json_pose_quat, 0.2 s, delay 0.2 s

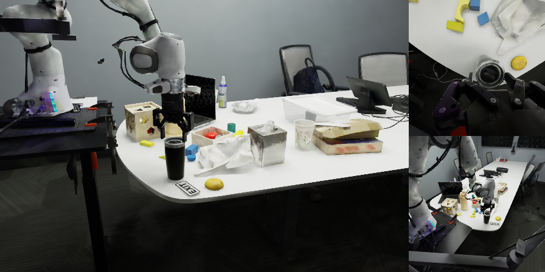R 414 -323 145, -1 0 -100, 78 -62 -1, 80. Camera 231 -1378 559, 25 90 -35, 96 -27 0
{"arm": {"position": [0.414, -0.323, 0.145], "rotation": [0.002, -0.900, -0.436, 0.003], "gripper": 0.080}}

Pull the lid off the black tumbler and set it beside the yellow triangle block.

{"arm": {"position": [0.416, -0.325, 0.148], "rotation": [0.000, -0.900, -0.436, 0.001]}}
